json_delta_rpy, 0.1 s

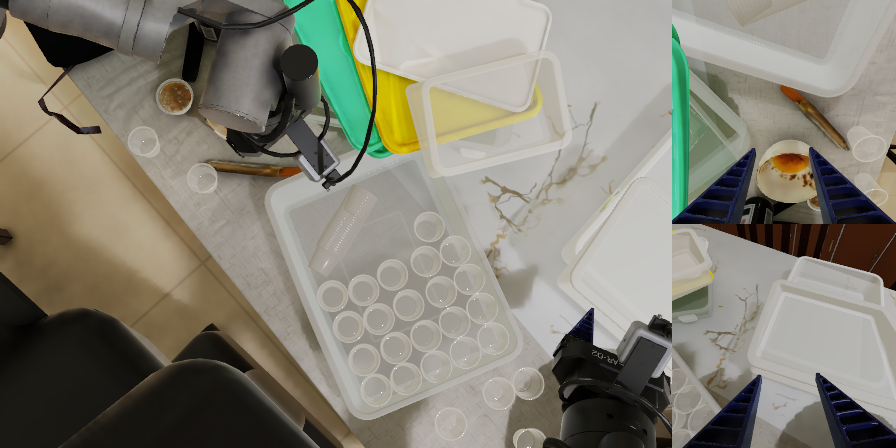R 430 -252 176, 76 21 -61, 33 -94 9, 55. L 339 233 97, 2 -2 -100, -99 10 -2, 54. Camera 204 -4 965, 11 10 -99, 68 -74 0

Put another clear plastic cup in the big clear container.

{"left": {"position": {"x": -19.8, "y": 27.9, "z": -4.5}, "rotation": {"roll": 0.3, "pitch": 0.3, "yaw": 3.7}}}
